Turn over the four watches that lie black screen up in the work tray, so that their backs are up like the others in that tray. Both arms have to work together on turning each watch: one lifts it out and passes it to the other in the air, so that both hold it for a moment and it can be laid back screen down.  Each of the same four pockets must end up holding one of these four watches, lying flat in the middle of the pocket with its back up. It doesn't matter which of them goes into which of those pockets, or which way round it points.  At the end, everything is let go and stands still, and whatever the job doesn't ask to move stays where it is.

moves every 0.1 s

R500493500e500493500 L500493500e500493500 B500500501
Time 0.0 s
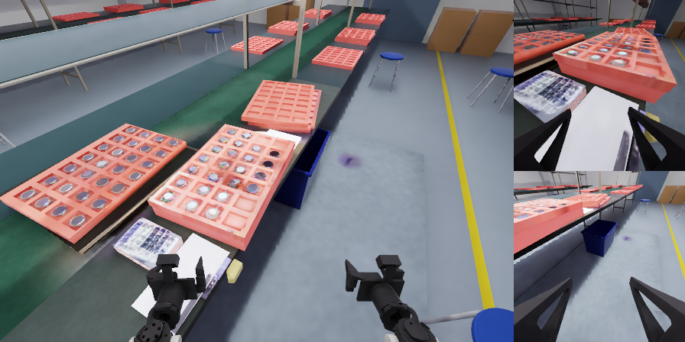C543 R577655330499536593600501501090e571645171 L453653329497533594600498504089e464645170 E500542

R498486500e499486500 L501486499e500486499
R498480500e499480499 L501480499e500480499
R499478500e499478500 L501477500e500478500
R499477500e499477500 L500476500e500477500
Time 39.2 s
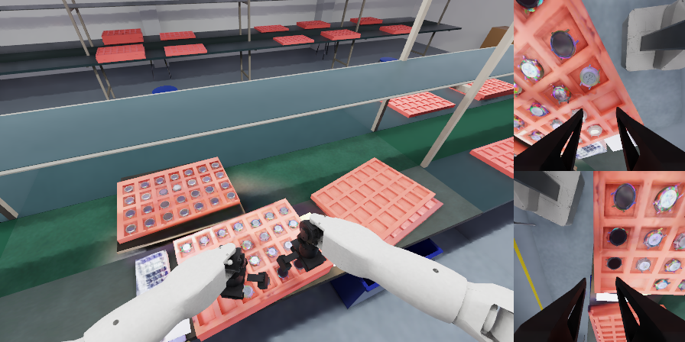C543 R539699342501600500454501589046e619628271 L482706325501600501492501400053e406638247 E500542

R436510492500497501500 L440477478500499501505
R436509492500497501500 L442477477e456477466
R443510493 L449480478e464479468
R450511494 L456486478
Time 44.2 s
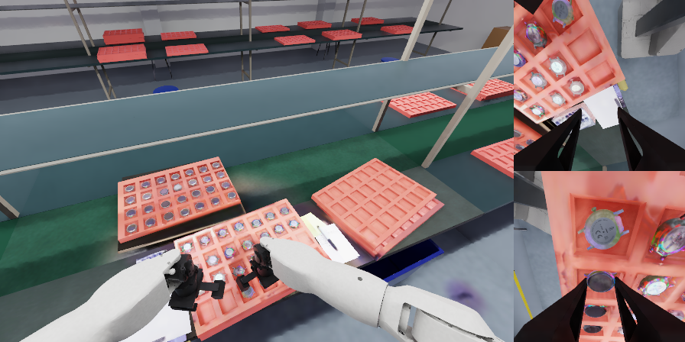C543 R510722339501600500448500585043e591638275 L454695315501600501491501400055e385627231 E500542

R500485500 L505497509500500493500
R501477500 L506497512500500490500
R501469501498503502490 L508496517499501486500
R501464503497504504490 L510496520499501482500
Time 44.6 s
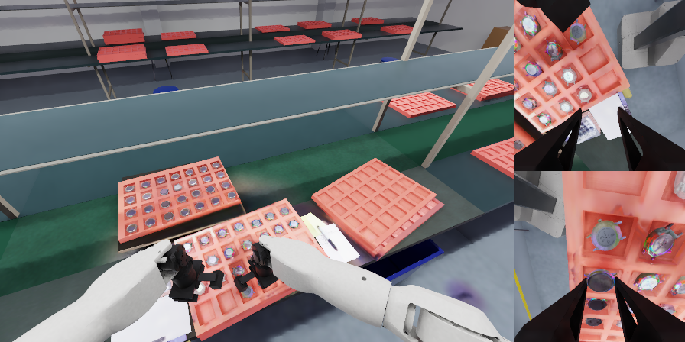C543 R508716337498600498447500585043e593637275 L457693321518598500490502401055e387628231 E500542

R502464508494508507490 L512495527500501478500
R503465508491511510490 L514495528499502475500
R501471507487515515490 L515495528499502473500
R499476505483518518490 L515495529499501472500
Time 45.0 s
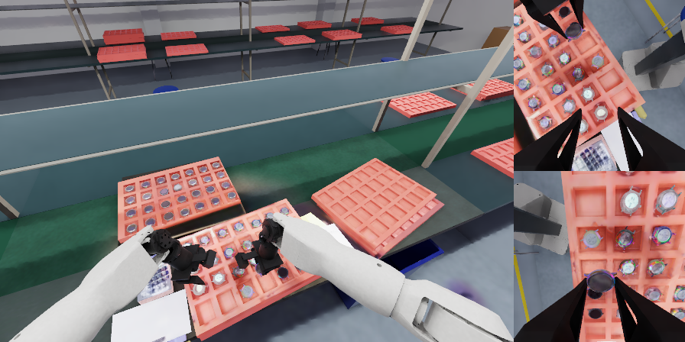C543 R505701342477597487462503592043e596636274 L462691332553585499488506401055e393633233 E500542

R498485502478521521490 L515494530499501471500
R497489501475523524490 L515494531499501471500
R495488502474525527490 L517492530500501471500
R492487501474525528490 L518491529500501471500
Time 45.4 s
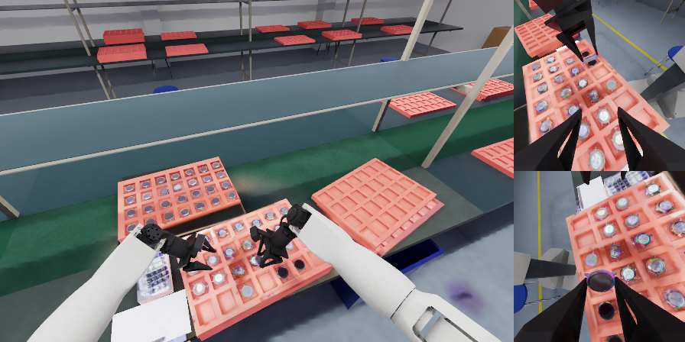C543 R504695345438574473489526596043e593642267 L467688343583556496489510401055e404640239 E500542

R490488500473524528490 L521493523499502472500
R490487500473524528490 L524494519499502473500
R490487500474524528490 L527495512500501476500
R490488499474523528490 L529497508500500479500
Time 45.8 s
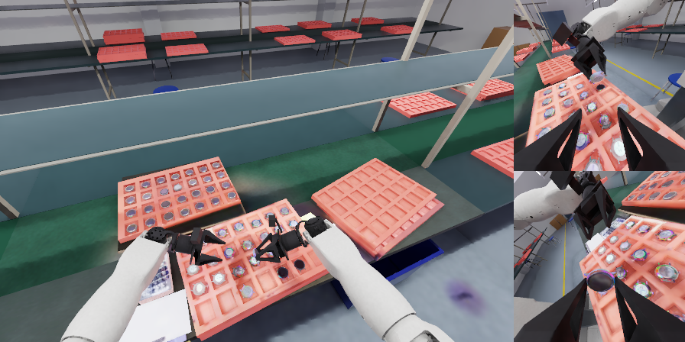C543 R501689348407533482505557582042e585650257 L476687349597523494491514401055e418645248 E500542

R491491499477520525490 L529497503500501483500
R492492498480517523490 L528499501499501487500e515501511
R494492498484514518490 L526498500499501492500e506498508
R496492499488511515490 L522497502500500496500
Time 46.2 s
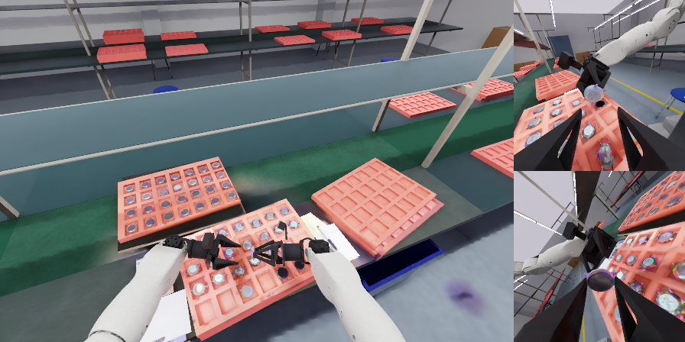C543 R499688348400504502504578563042e575655246 L488688347599507491490513401055e425647250 E500542

R498494498492507510490 L515495505501499498500
R500494499495504507490 L516496501
R501493501498502504490 L513497500e497497502
R503492502 L510498500e494495503
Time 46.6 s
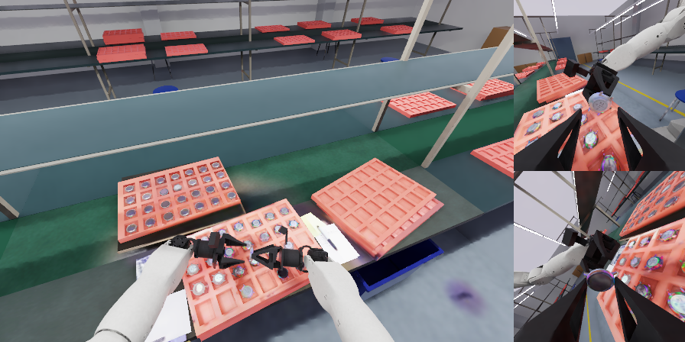C543 R498688347400497508502581558042e571657242 L494688347599505492491514401055e426647251 E500542

R503493502 L502497501
R504492502 L495495505
R504492502 L495495504
R503495501 L498496503
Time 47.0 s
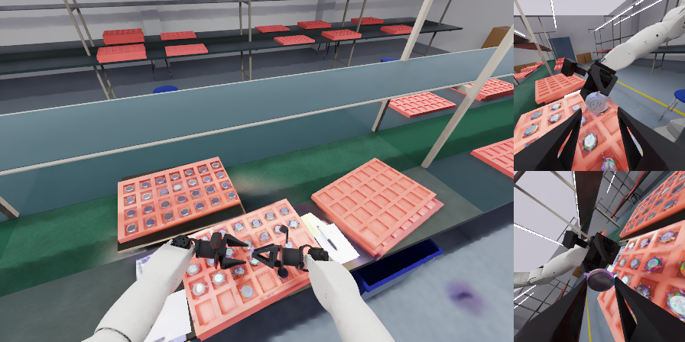C543 R498688348400496508502581558042e571657242 L494688347599506492491514401055e426647251 E500542

R502496501 L499497502
R501497500 L499497502
R501498500 L499498501
L499498501
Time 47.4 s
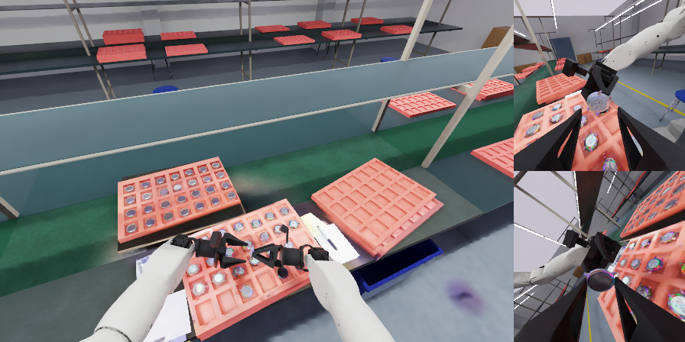C543 R498687348400496508501581558042e571657242 L494687348600505492491514401055e425646252 E500542

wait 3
L502499500
L504498500
L508498500
L511498499
L514499498
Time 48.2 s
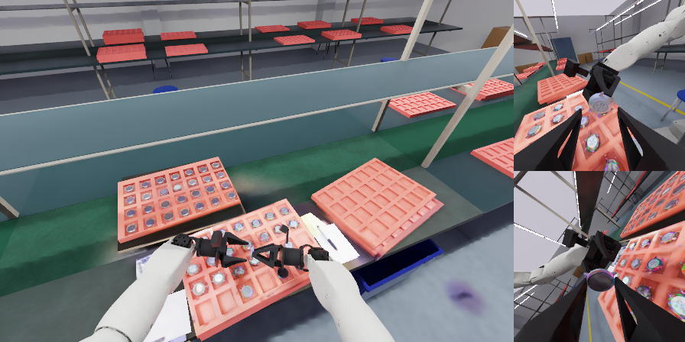C543 R498687348400496508501581558042e571657242 L495687349600506493492515401055e425646252 E500542

L514499498e500498501
L513500497e499497502
L507499498
L502497501
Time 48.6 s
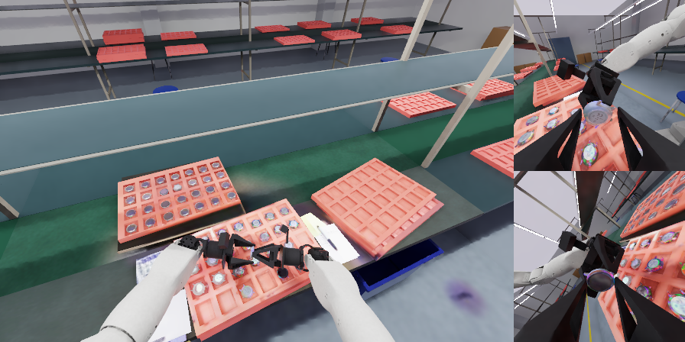C543 R498687348400496508501581558042e571657242 L500688347600506492491514401055e426646252 E500542

L500497501
L500497501500500500476
L500498501500500500476
L500498501500500500487
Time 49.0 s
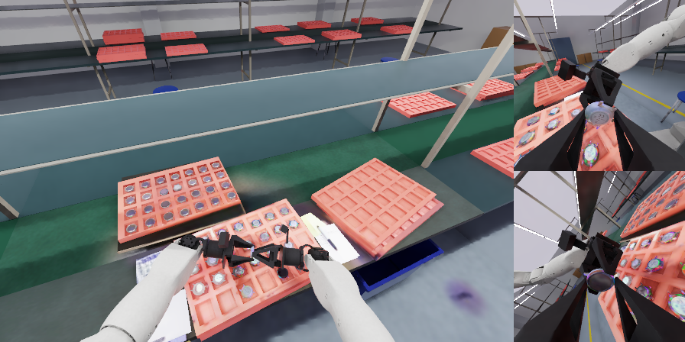C543 R498687348400495508501582558042e571657242 L500687348600505492491514401042e426646252 E500542

L500498500500500500490
L500498500501500500490
L500499500501500500490
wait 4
R500499500500500500514
R500498500500500500514
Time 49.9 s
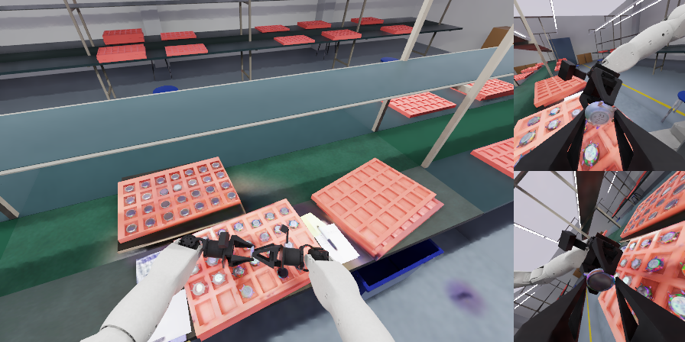C543 R498687348400495508501582558049e571657242 L500687348600505492491515401042e426646252 E500542

R500498500500500500510
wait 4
R502499500
R505499500
R513500499
R520500499
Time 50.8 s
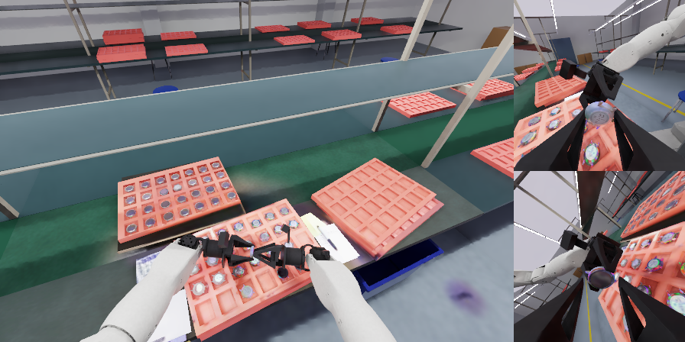C543 R500686348400495508500581558055e572656242 L500687348600505492491515402042e426646252 E500542

R528501499501499498500 L501500499499500502490
R532502497502497496500 L501501499500499503490
R537504497506494491500 L503502498500499508490
R542505498509491488500 L504504496500499512490
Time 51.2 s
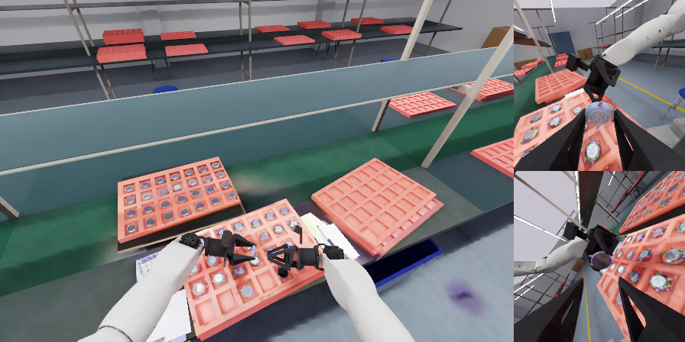C543 R512689345400502501502579562055e582655243 L502688348599513494492515401042e424646252 E500542

R546503503513487483500 L505508492500499518490
R550501507517484479500 L506510492500499521490
R551500510521481475500 L507511490501499526490
R551499510523479473500 L509511492501498529490
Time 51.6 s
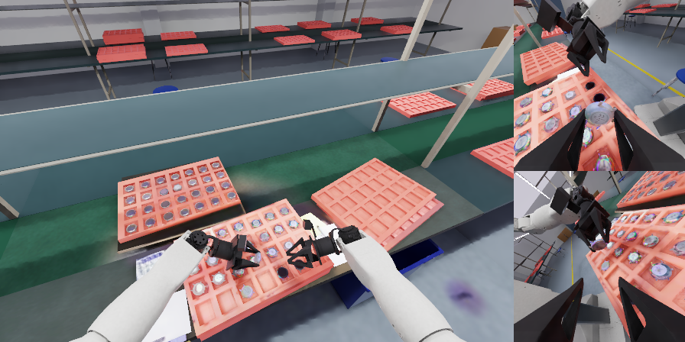C543 R530692346408534481505560580055e600648253 L505695344589546496490510401042e417644250 E500542

R548499511524477471500e551463532 L510509491501498531490
R547499511524477471500e548462530 L509508493501498531490
R550500513525476469492 L510505495502498530490
R551497515525476470492 L511505496502498530490
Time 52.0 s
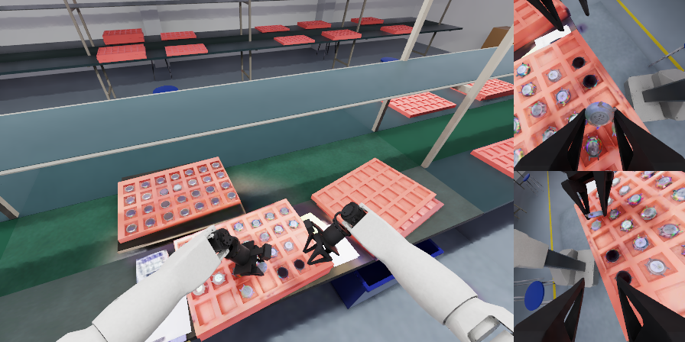C543 R547694348440575471493531595048e616635263 L507702340558581498490505401042e415641253 E500542

R547497513524477471500 L511507496501498530490
R543498510523477472500 L512506498501498530490
R539499508520479476500 L513506501502499526490
R536499507518482479500e525476503 L512506503502499522490
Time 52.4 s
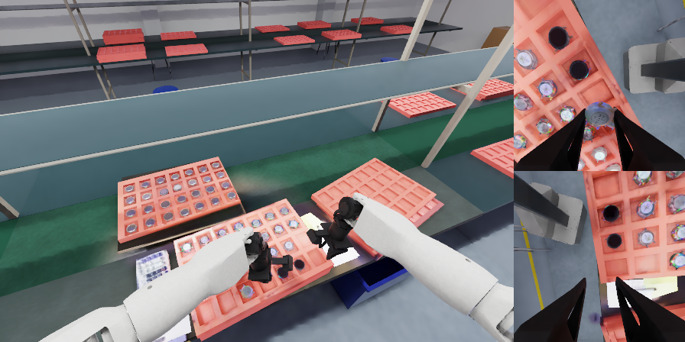C543 R562695351480597486470507595046e626626266 L511708337520598499490501400042e421638263 E500542

R529498507514486483500e521480502 L507509504501498518490
R526497506511489485500 L504512504501499515490
R517494507508493491500 L503512504501499509490e520503505
R509496503505495495500 L502513503500499505490e517507497
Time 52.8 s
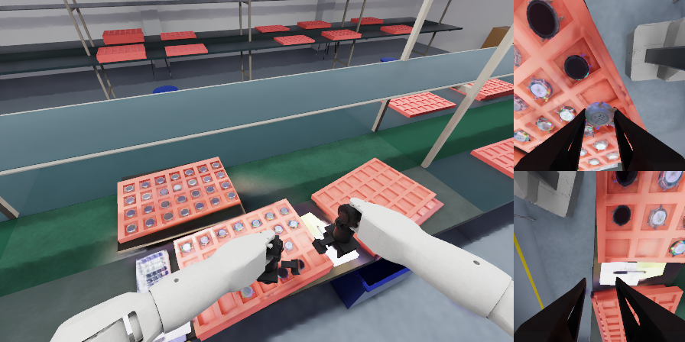C543 R571695353499600499458501591046e632622266 L511712339501600501492501400042e429638270 E500542

R505499501502497497500 L502512500
R503500500 L502514495
R501498501 L501510496
R501497501 L501505498e507506492
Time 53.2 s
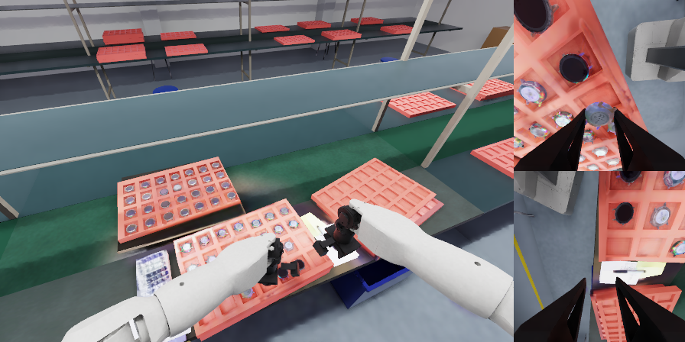C543 R571696353500600499456501590046e632621266 L511717339500600501492501400042e432640268 E500542

R501498501 L501502499e506505493
L503501497
L503502495
L502500498
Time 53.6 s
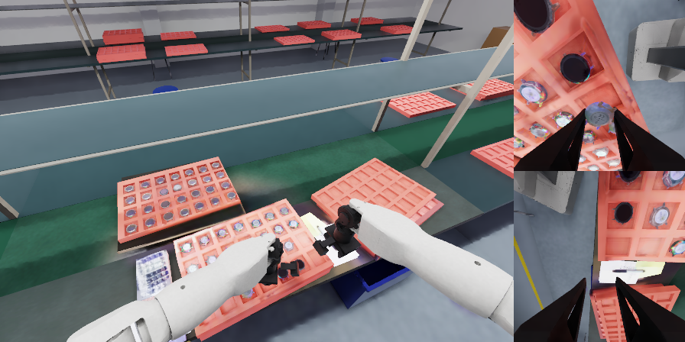C543 R571695353500600500456500590046e632621266 L511717339500600501493501400042e433641267 E500542

L502499499
L501499499
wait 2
L500500499
L500501499
L499504499
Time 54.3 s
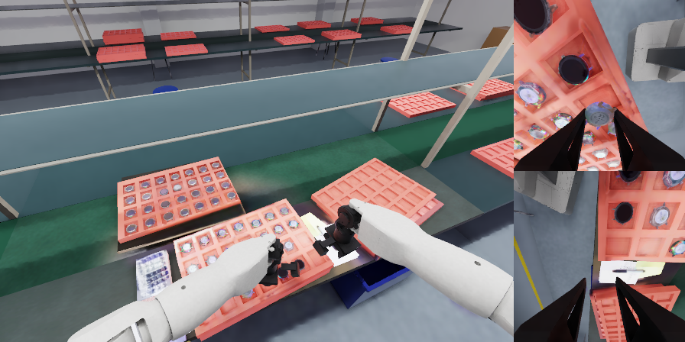C543 R571695353500600500456500590046e632621266 L511718338500600500492500400042e433642266 E500542

L499506499500501501490
L499508499e508507490
L500508500e509508488
L502509497
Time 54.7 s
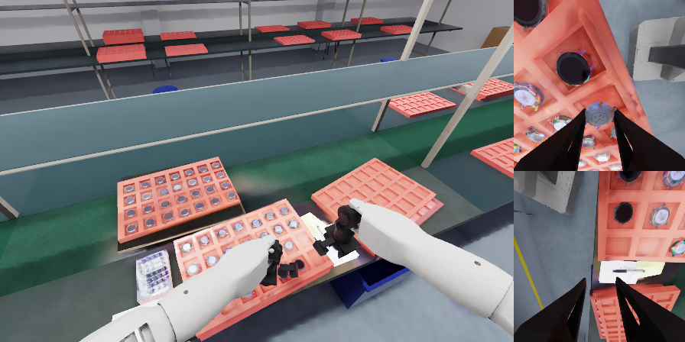C543 R571695353500600500456500590046e632621266 L511721339500600501492501400042e436644264 E500542

L502510495
L500505499
L500502501
Le504503494
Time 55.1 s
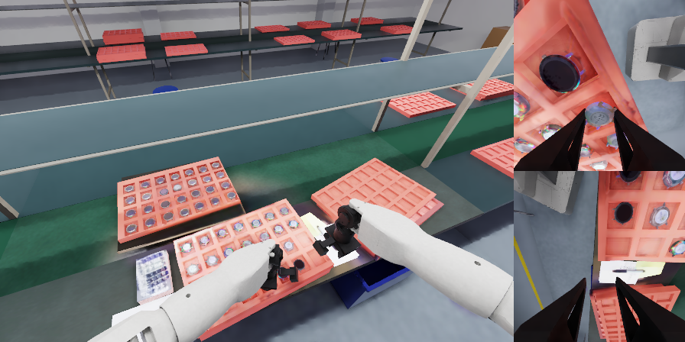C543 R571695353500600500456500590046e632621266 L511724337499600500491500400042e437645263 E500542

L501499501e504503494
hold
L501500497
hold
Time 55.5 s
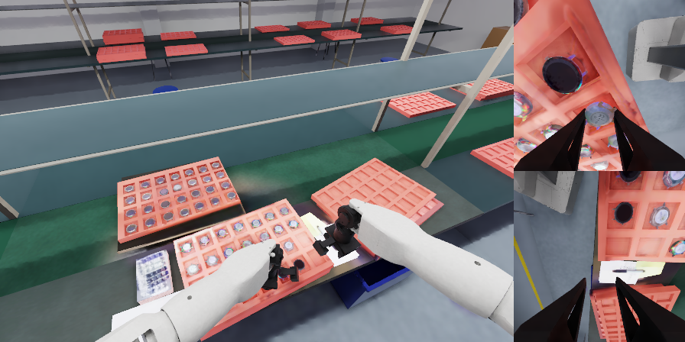C543 R571695353500600500456500590046e632621266 L511724338499600500491500400042e438645262 E500542

L499498502
L499498501
L499498501
L499498501
L500498501
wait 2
L500499500500500500514
L500499500500500500507
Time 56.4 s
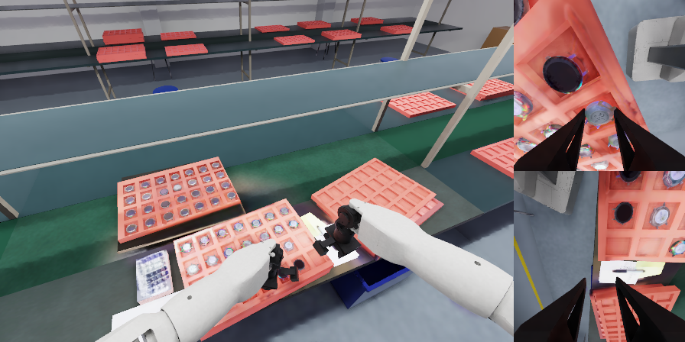C543 R571695353500600500456500590046e632621266 L511724338499600500491500400047e438645262 E500542

L500498500
hold
hold
hold
L500496500
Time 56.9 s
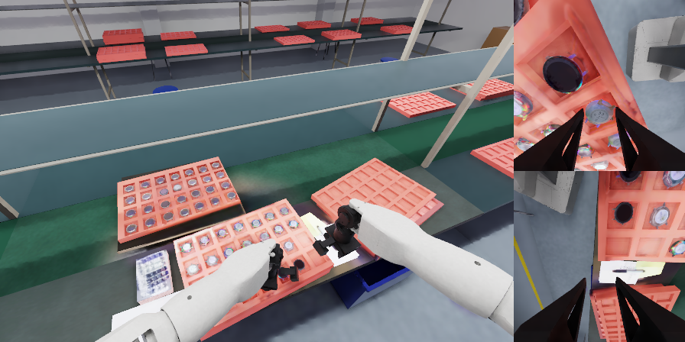C543 R571695353500600500456500590046e632621266 L511724338499600500491500400049e438645262 E500542

L500493500
L500487500
L501482499
R495500499 L495477498e492500494
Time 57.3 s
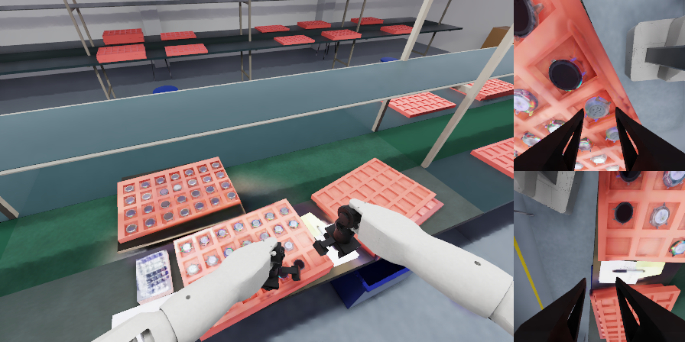C543 R571695353500600500456501590046e632621266 L512719337500600499491499400049e436645262 E500542

R489501498 L489475499e488500492
R474504496 L477476493
R459507494500501501500 L466480483
R444510491 L452480480500500500508
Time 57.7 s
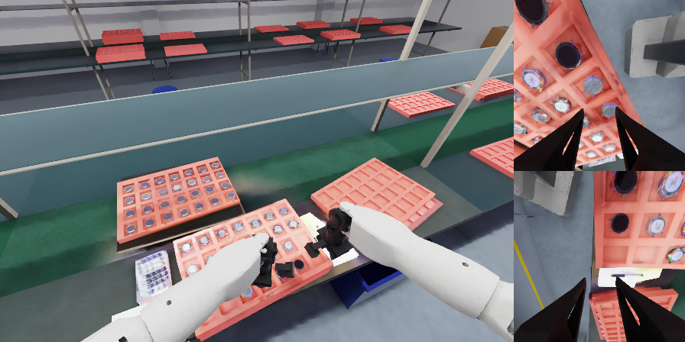C543 R563698352501600500457500590046e627624268 L504709334501600501490501400050e426643258 E500542

R437511490500501501500 L445478480500499500508
R434511489 L441477479500499501505
R435511489 L442478478
R442512491500501501500 L450481480e458485474
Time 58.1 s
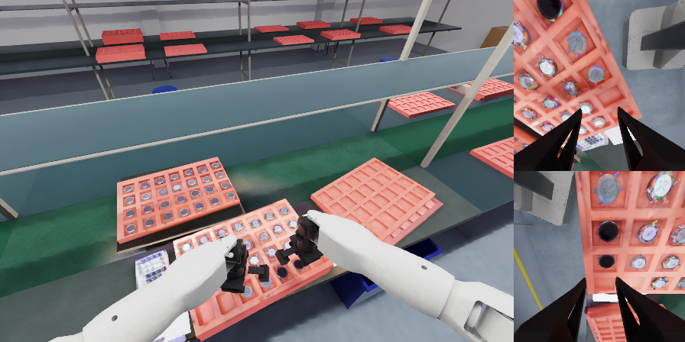C543 R539702349501600501457499590046e614630272 L482699327500600501492501400055e407638250 E500542

R450512492 L456483482e465485475
R465515494 L470490485
R476518495 L482494487
R488519496 L494497493
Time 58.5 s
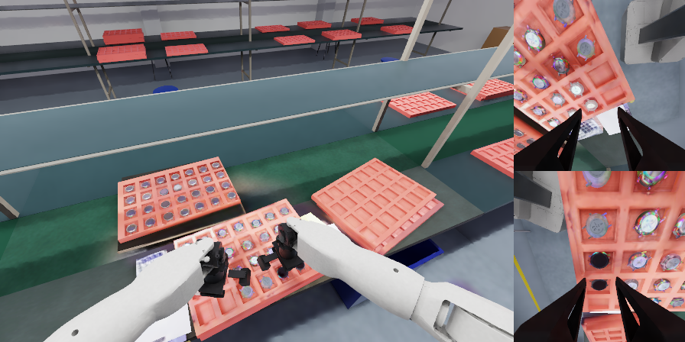C543 R527708347500600501458499591046e605634273 L471696323499600501492501400055e398634243 E500542

R496520497 L499499497
R498519498
R498518498
R496512497
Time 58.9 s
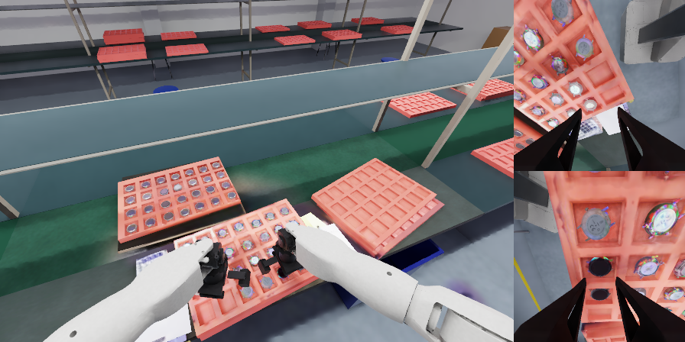C543 R528716347501600501459500591046e602636272 L471696323499600501492501400055e398634243 E500542

R495507497 L500498499
R496503498
R497501499
R497500498
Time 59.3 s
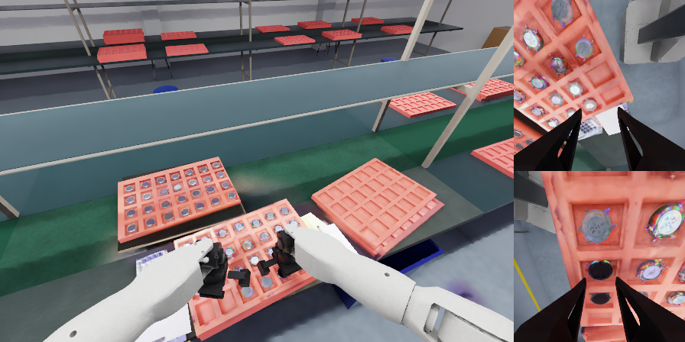C543 R528717347501600501459500591046e602636272 L471696322499600501492501400055e398634243 E500542

R497499498
R497499499
R498499499
hold
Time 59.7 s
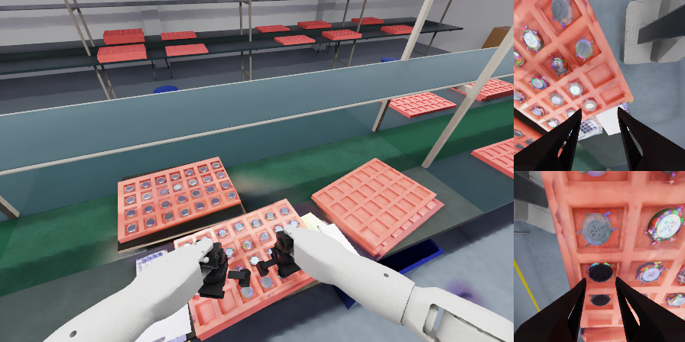C543 R527717346500600500459500591046e601637272 L471696322500600501492501400055e398634243 E500542

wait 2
R501500500
R500501500
R500503500
R500505500499499500500
R499507499
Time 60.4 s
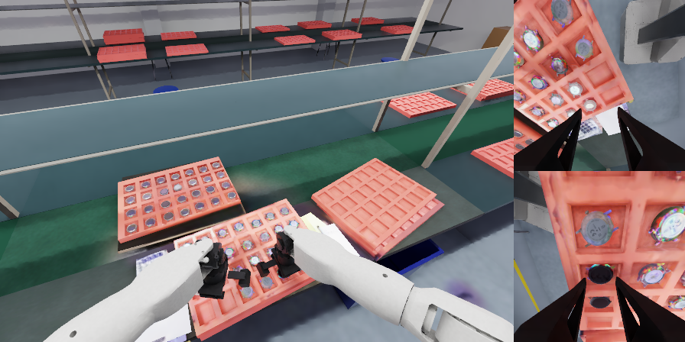C543 R527719346500600500458500591046e600637272 L471696322500600501492501400055e398634243 E500542

R498508499
R498507499
R498507499
R499505499
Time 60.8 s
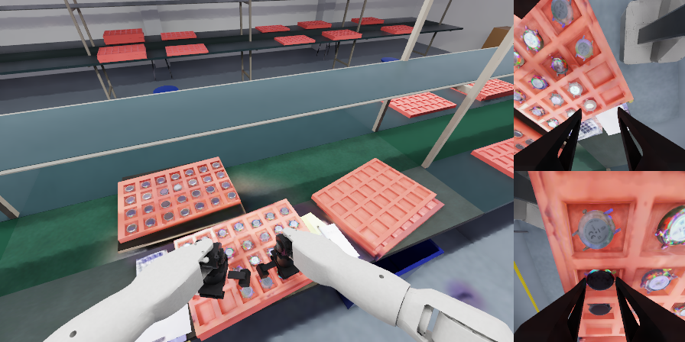C543 R527722346500600500458500591046e599638272 L471696322500600501492501400055e398634243 E500542

R499503499
hold
hold
R499500499500499501487
R499500499500499501487
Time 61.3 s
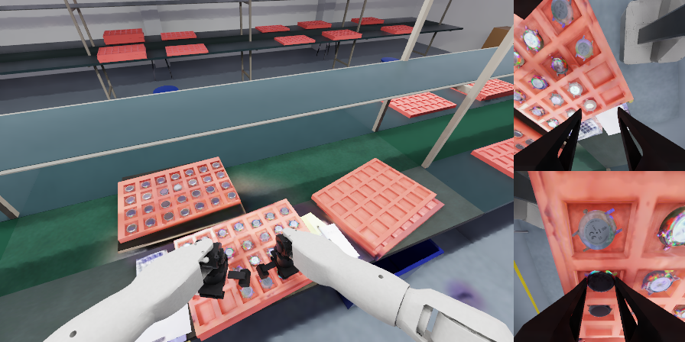C543 R527722346500600500457501590043e599638272 L471696322500600501492501400055e398634243 E500542

R499500500501500500491
R500500500501500500491
R500500499500500500491
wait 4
R500496500 L501498502500500498500
R500493500 L502498504500500497500
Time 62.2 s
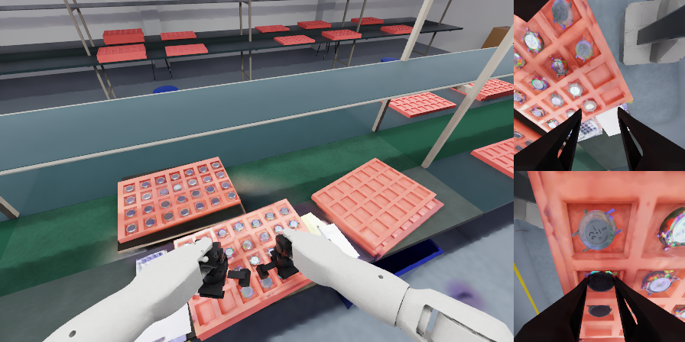C543 R527722346500600500457500590043e599638271 L471695323501600500492501400055e398634243 E500542

R500485500 L502498509500500493500
R500476500 L504497512500501490500
R501469502498502502490 L504497516499501486500
R500465502497503504490 L507497519499501483500
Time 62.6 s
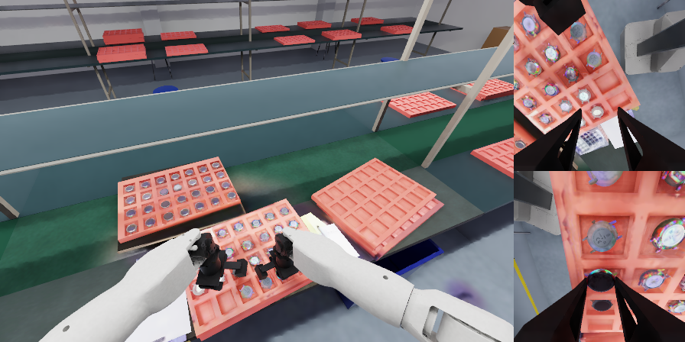C543 R525717344498600499457500590043e601637271 L473693329519598500490502401055e399636242 E500542

R500462508494507507490 L508496524499501479500
R499462508491510510490 L510496525499502475500
R496467508488514515490 L511496526499502473500
R494474506485516519490 L510497526499501472500
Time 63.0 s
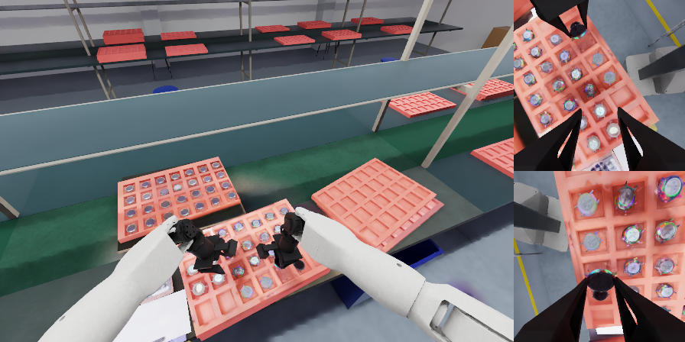C543 R522702348478597488471505596043e602636272 L477690340553585499488507401055e404639242 E500542

R492480504480519523490 L511496526499501472500
R491486500476521526490 L511496527498502471500
R486486500476522528490 L513495526499502471500
R485486500476522529490 L515494526499501472500
